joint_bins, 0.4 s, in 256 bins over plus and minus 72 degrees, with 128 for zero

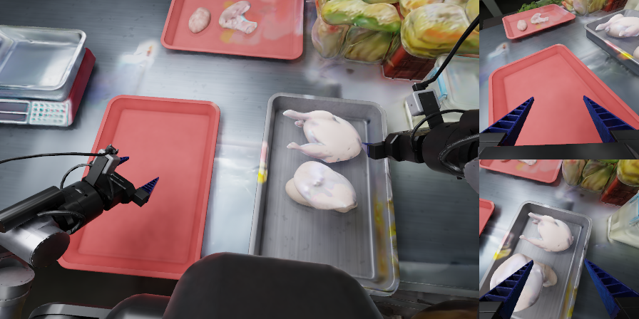R joints -38 -71 -5 -116 -75 95 -70, 441 -317 249, 56 15 -82, 28 -96 1, 103. L joints 22 46 28 -141 66 60 103, 347 291 143, 73 -34 -59, -46 -88 -6, 103. Camera 146 2 777, 37 4 -93, 10 -100 0

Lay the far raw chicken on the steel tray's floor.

128 128 128 128 128 128 128 255 88 161 112 144 172 137 162 255
